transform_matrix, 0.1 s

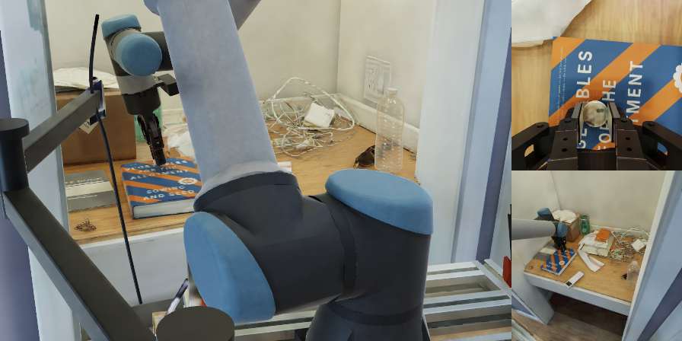R 723 145 64, 2 -21 -98, -100 -7 0, 23. Camera -536 307 501, 89 -28 -36, -29 -96 0
matrix: 0.070 -0.997 0.017 0.723 -0.975 -0.072 -0.209 0.145 0.210 -0.002 -0.978 0.064; gripper: 0.023

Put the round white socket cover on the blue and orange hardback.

matrix: 0.070 -0.997 0.016 0.722 -0.975 -0.072 -0.208 0.144 0.209 -0.001 -0.978 0.059; gripper: 0.043
